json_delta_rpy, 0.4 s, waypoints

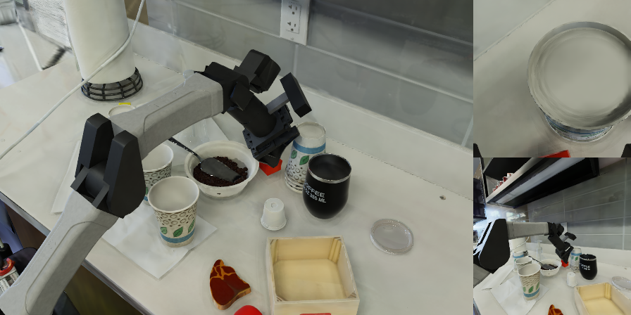R 591 59 58, 60 -17 -78, -44 -88 -15, 37. Camera 41 -487 696, 50 59 -64, 77 -64 0

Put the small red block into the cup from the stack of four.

{"arm": {"position": {"x": -3.9, "y": 3.2, "z": 99.9}, "rotation": {"roll": 1.3, "pitch": -11.7, "yaw": 0.0}, "grip": 0.44}}
